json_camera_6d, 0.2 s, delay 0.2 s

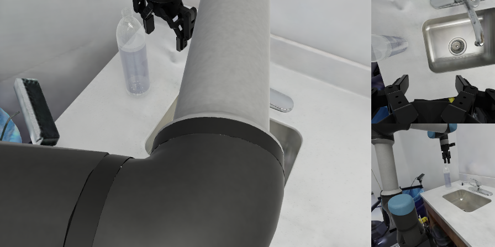R -42 -177 725, -1 56 83, 79 51 -34, 75. Camera 818, 1 -57 -82
{"arm": {"position": [-0.042, -0.177, 0.725], "rotation": [0.613, -0.650, 0.448, 0.790, 0.510, -0.341], "gripper": 0.075}}

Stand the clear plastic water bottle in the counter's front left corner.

{"arm": {"position": [-0.129, -0.273, 0.789], "rotation": [0.430, -0.738, 0.520, 0.903, 0.356, -0.241], "gripper": 0.065}}
